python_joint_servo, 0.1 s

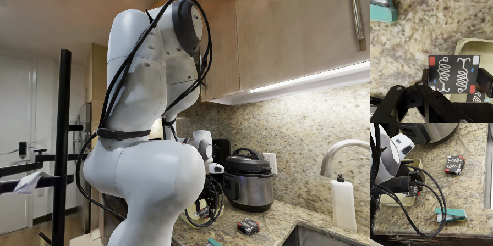R joints 25 -1 5 -157 0 156 22, 340 196 61, -2 -1 -100, -13 99 -1, 64. Camera -100 -287 404, 59 80 6, 81 -59 -4
arm.servo_j([0.437, -0.012, 0.081, -2.740, 0.008, 2.728, 0.393])
arm.gripper.move(0.064)

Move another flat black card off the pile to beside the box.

arm.servo_j([0.444, -0.019, 0.098, -2.776, -0.001, 2.769, 0.535])
arm.gripper.move(0.054)
